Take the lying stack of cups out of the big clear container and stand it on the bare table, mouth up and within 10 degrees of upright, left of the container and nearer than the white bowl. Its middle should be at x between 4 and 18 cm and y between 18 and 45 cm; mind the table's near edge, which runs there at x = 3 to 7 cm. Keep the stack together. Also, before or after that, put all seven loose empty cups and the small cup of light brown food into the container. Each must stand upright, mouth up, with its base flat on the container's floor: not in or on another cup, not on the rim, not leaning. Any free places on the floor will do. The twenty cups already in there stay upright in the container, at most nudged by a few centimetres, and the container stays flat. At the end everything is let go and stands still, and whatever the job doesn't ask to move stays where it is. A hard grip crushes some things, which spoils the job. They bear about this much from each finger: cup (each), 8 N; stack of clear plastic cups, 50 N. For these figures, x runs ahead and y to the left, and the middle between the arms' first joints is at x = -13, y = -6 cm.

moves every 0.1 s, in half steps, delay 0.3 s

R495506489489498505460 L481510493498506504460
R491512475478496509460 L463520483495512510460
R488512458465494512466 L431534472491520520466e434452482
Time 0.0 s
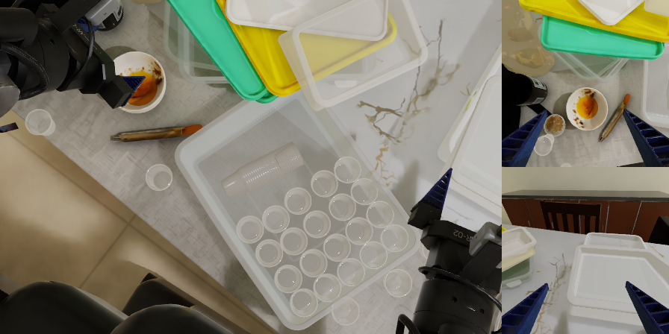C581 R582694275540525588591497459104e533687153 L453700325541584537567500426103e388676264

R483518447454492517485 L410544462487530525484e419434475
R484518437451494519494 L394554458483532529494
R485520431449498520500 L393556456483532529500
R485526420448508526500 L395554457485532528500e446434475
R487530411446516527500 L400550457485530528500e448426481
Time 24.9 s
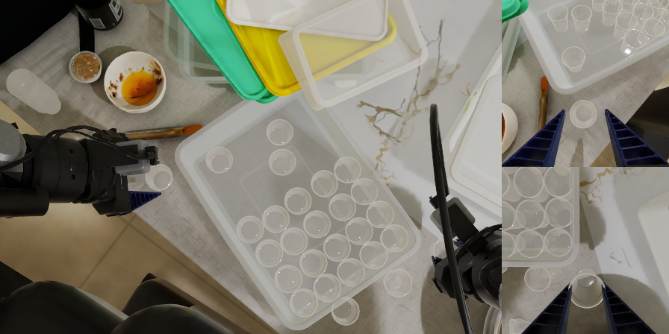C581 R575723252484596522582500558040e590636177 L464723283564577506510499400055e376618285

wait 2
R497480507500492500500 L499524503
R491460513500484500500 L501548502
R472462553502474499500 L498556501498500501495
R453472584502466499500 L496550500498500501495
R427486595501470502500 L497528502501500502494
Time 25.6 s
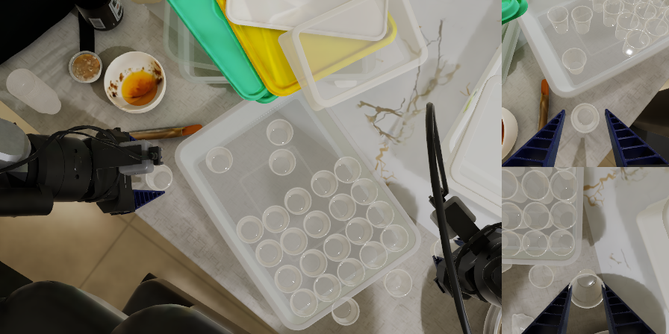C581 R574719253483596521579501561040e589635180 L465726283564576506509500400055e377621286

R421496592500478500500 L497510499500500500494
R404502581500486500500 L500502500500500500494
R398500571500492500500 L498502501500500500494
R390504557500496500500e453534579 L501500502500500500494
R387506549502502499500e447534573 L500500500500500500494
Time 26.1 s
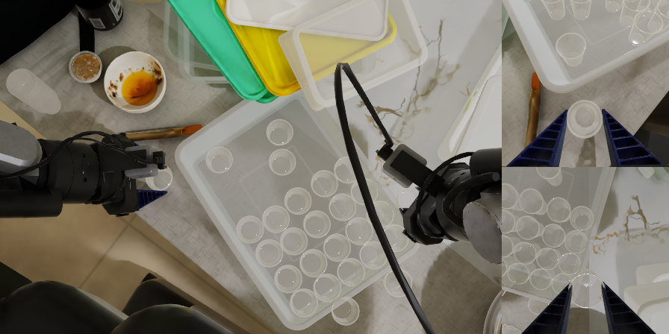C581 R557715273478596517562500578040e585640201 L464734283564576506509500400046e377629286

R394532550501506502500
R409558550500506500500
R449576527 L500474500500500500495
R481578512 L500448500500500500507
R500562500 L503436501
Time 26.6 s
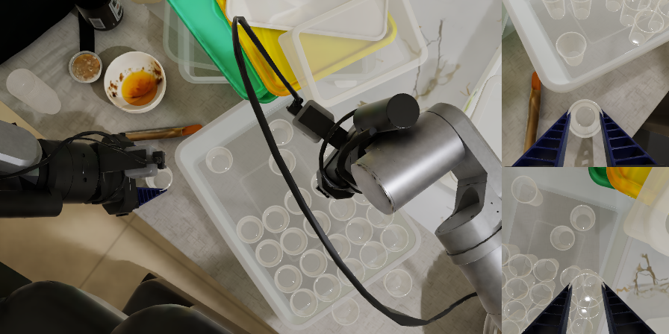C581 R529719288479596518563500578040e573648220 L464734283564576506509500400040e377628286

R496540498 L502438499
R500520500500500500515 L503464498
R499510498498500501515 L503488498
R498504501500500500509
R498504501
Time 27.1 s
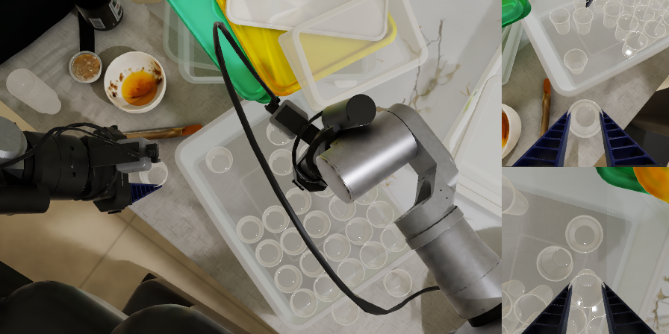C581 R525733291479596518564500577043e566655224 L464722283564577506510500400039e377617285

R496502500
R494502499
hold
hold
hold
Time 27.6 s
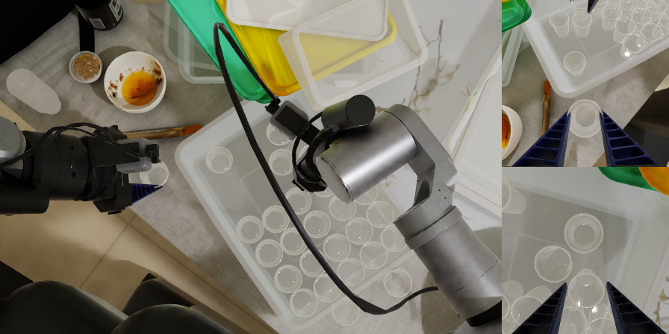C581 R525734291479596518564500577054e566655224 L464721283564576506509500400039e377616285

hold
R500480500 L506482506500502500500
R501460497 L511462510500506500500
R513454464494510494500 L527462521500508500500
R521462423488518489500 L538474531500506500500
R522470399483518485500 L553484540501506497500
R523478386482520483500 L561494545502506499500
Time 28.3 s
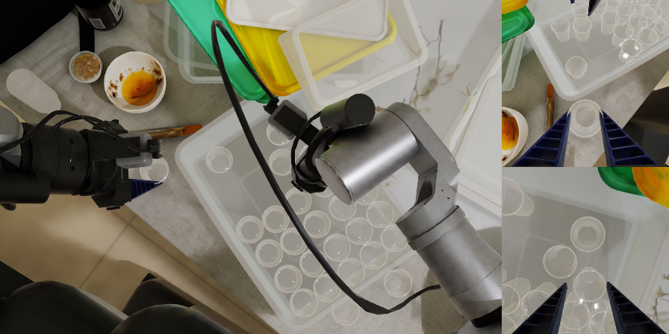C581 R525730289480597517565501576054e567654223 L466717284564577504507499400039e378613285

R522484385482522483500 L589498522502500499500
R524488384480522484500 L614498494
R523494382485514488500 L623520477501494497500
R524498384492508491500 L615546480501490497500e583638535
R522500387498500497500e546466434 L569570485499494498500e553618505
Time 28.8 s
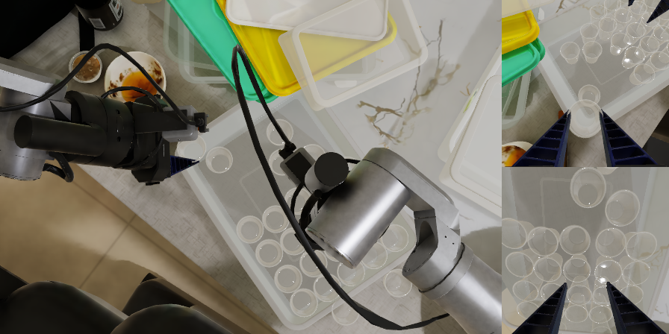C581 R531723262496600504580501560054e575650215 L483715291563577502504499400039e385622293

R520500393501494502500e548456423 L528582499499494498500
R517504418501494502500 L503568505
R510510444501496502500 L499546498
R505506473 L500522500498500501515
R501502490 L499510498498500501515
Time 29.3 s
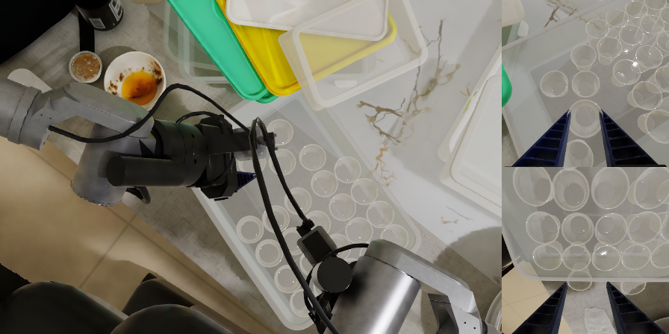C581 R536723234500600500582500557054e584645201 L502729288565576506509501400039e400647298

L501502502500500500509
Re502488503
Re502488503
R506498501
hold
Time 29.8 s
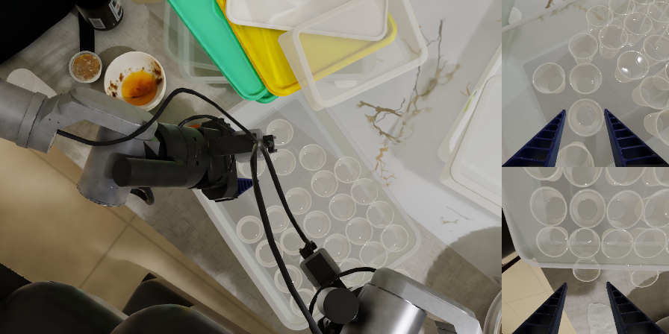C581 R536724228499600500582501558054e586644195 L502733288564577506509500400054e400650298

hold
hold
hold
hold
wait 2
R502524499 L498478501
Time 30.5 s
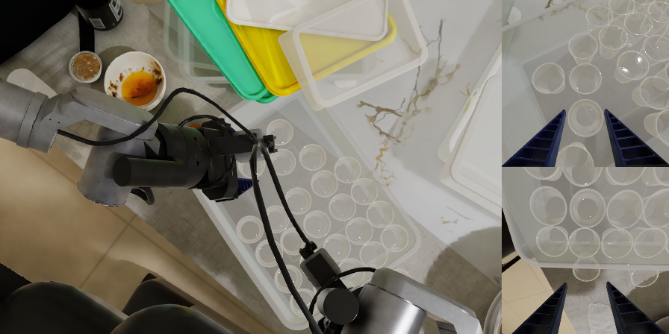C581 R537724228500600500582500558054e586643196 L502733288564577506509500400054e400649298

R501548497 L497454502
R497554492498500501495 L462440526499496510513
R497550495498500501495 L425438547497492518513
R498530497498500501494 L407446566498490520506
R498510497498500501494 L399456565497490521500
R497502499500498500494 L394474571498488523500
R497500499500498500494 L393490574498488523500e460448471
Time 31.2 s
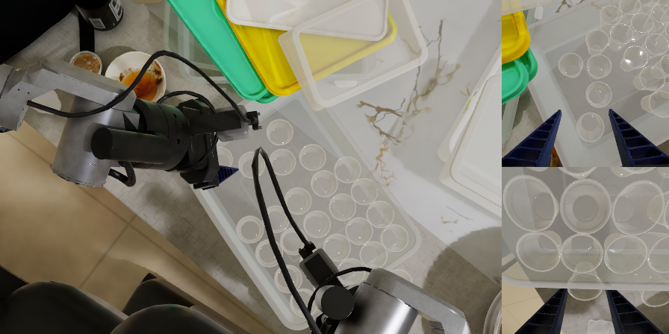C581 R538734228500600500582500558049e585648194 L491722294556583506514498401066e395635299

R497500499500500500494 L389500574496488524500e466464472
R497500499500500500495 L387502575496486524500
L387510575498486523500
L386518574496488524500
R503492486500500500495 L387524568494488525500
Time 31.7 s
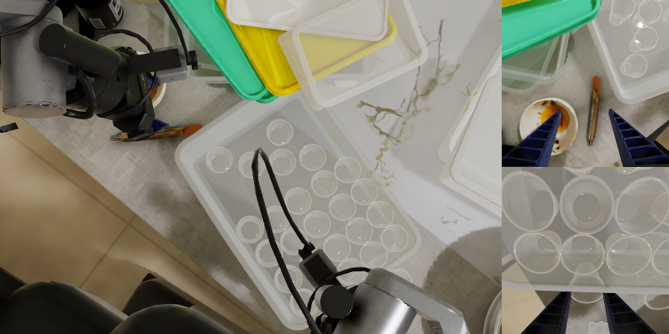C581 R538735228500600500582500558041e585648194 L463717312537593506523497403066e385618293

R506486472500500500507 L391526568497486521500
R508464471 L418522549496490517500
R504444481 L439516534497492514500
R504444495 L473508517499496506500
R504452500 L490502504
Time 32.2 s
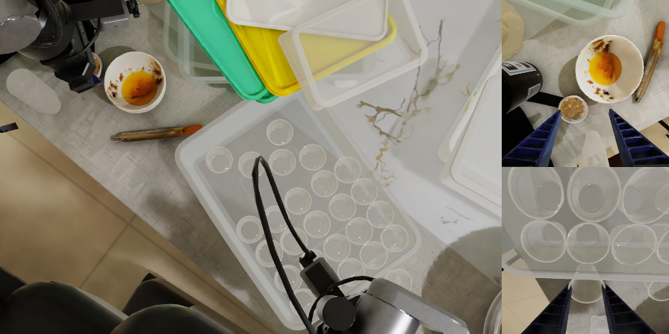C581 R538732224500600500582500558040e586646192 L435722329517598505533499405066e384616291

R504474502 L498502497
R504492502
hold
hold
hold
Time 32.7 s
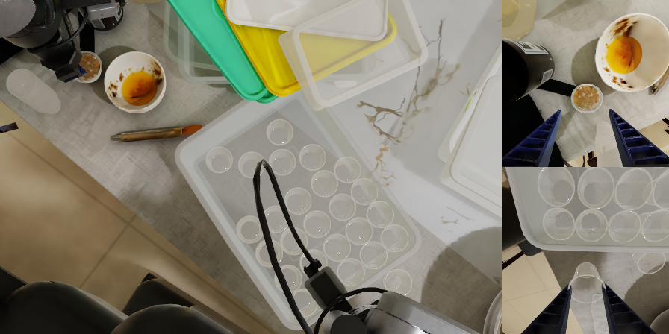C581 R538722222500600500581500558040e588640191 L430723333513599505535500406066e384617292

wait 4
R494480513 L499516498
R489462524 L499534498
R471446551 L500552496
R459434570 L498560497
R444454596 L498550497500500500495
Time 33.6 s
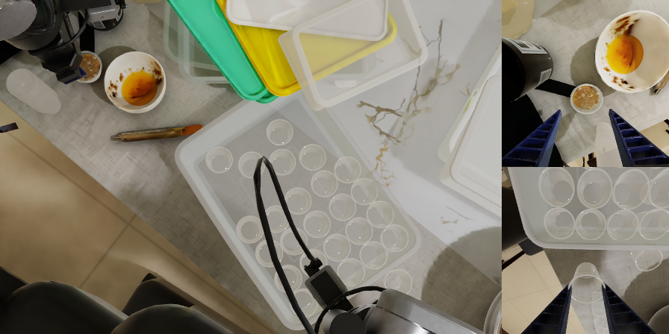C581 R538719223500600499582500558040e587639194 L430726332513599505535500406066e384618292

R436480609e445484619 L497536499500500500495
R437496610500508500500e439480609 L499518503500500500494
R446502614502516499500 L498506501500500500494
R447526608500522500500 L501500502500500500494
R449548603500524500500 L500500500500500500494
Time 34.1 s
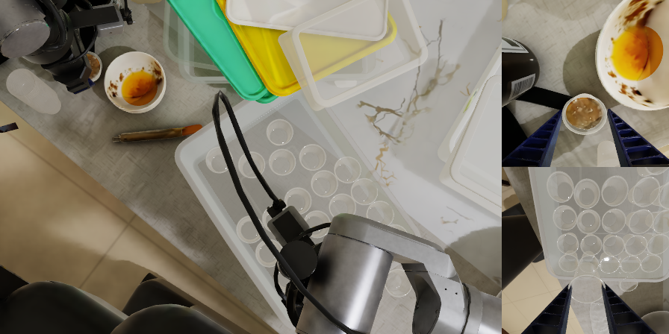C581 R524709245500600500582500557040e578637217 L430737332514599505535500406061e386624294

R451564592498526501500e423522558 L501500502500500500494
R453572586498526501500e419526551 L501500502500500500495
R474576556499516498500
R489578524499506498500
R499562503 L500482500500500500507
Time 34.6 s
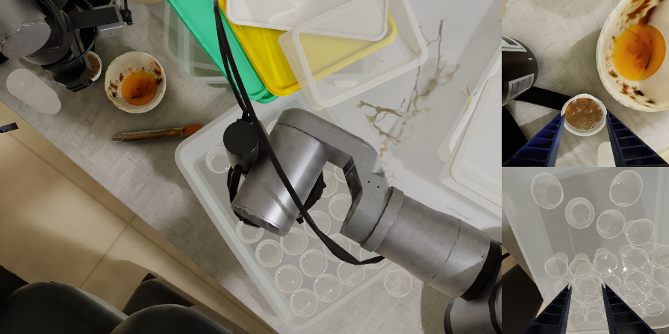C581 R509721274499600500593500538040e559641236 L429738332513599505535500406054e386625294

R498540497 L500466500
R499520498498502501514 L502444503
R496510498498500501514 L504430502
R496504498500500500508 L505438504
R496504498 L506452501
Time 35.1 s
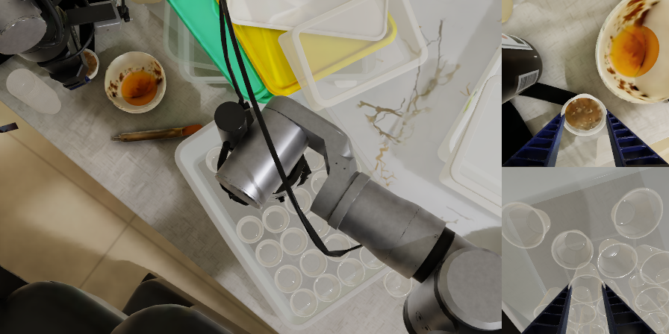C581 R508734277500600500594500535045e552647239 L429732331513599504535499406054e385621293

R496502498 L502476499
R496502498 L503492501
R497502499
hold
hold
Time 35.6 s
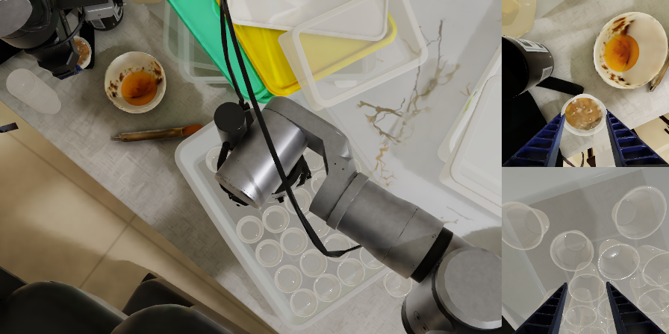C581 R508734277501600500594499535053e552647238 L429722332513599505535500406054e384616291

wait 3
R502480499 L517496485500496500500
R501460497 L534492472500492500500
R535454480506494501500 L563488446500488500500
R565460457509490504500 L584486431500484500500
R585468440510490505500 L604490421499486498500
R584472434510488505500 L608494423499484498500
R590478429510486505500 L609496422499482498500
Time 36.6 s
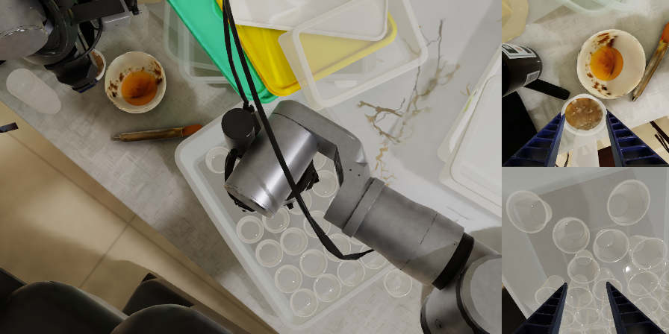C581 R515726272499600503593500538053e561643232 L441720322512599507546500411054e387617294

R588482429510486505500e582486375 L608496423500482500500
R591492427511488507500e570484359 L603498416500480500500e579574536
R588498426513486509500 L599498412501478497500e589580529
R589500430514488508500 L589508404499474498500
R583502436514488508500 L585514402499472498500
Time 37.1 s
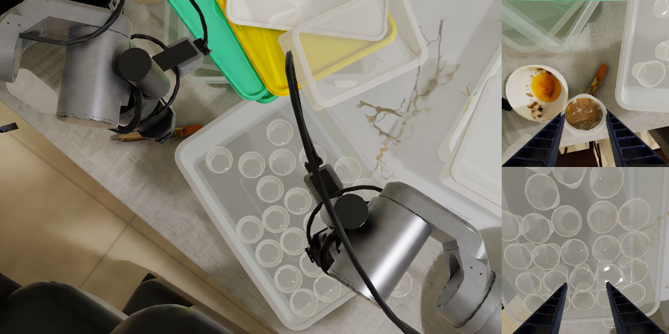C581 R537722256494599511588500548053e583637208 L466719304510599509562501421054e400627302

R564510451510492505500 L586528408499472498500
R543514466508496505500 L585540416498470501500
R520508483 L553560448499482503500
R510504494 L524574478501494502500
L502562492
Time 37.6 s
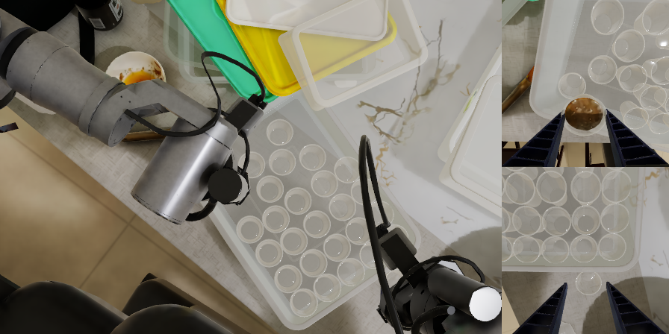C581 R556723242485596522582500558053e590627176 L489724280509599511581499442054e426646305

L499540494
L499520498498500501514
L498508497498500501513
L499504498500500500507
hold
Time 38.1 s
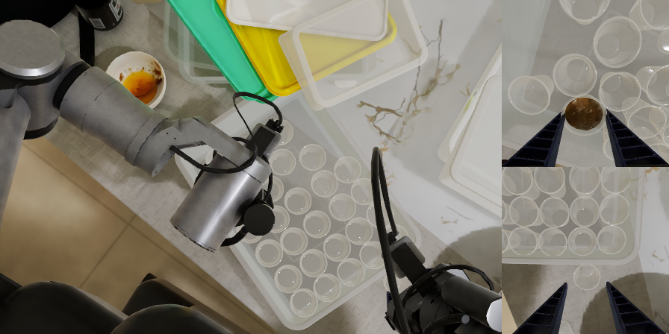C581 R558724240484596523582500558053e590626173 L495737276507599512585500447059e436656301

L498502497
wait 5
R500524500 L500478500
R500548500 L500454500
R497554495498500501495 L482438532500504500500
R500548496498500501495 L458436557497510502500
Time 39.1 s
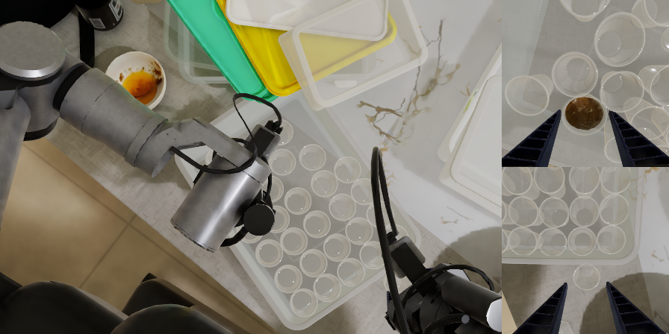C581 R558725240484596523582499558053e590626173 L494737275507599512585500447066e435655301

R501528497498500501494 L438444581495512503500
R501508497500500500494 L430454591495514503500
R500500500500500500494 L423458595496512505500
R499500498500500500494 L422458594494512506500
R502500499500500500494 L423456595500516500500
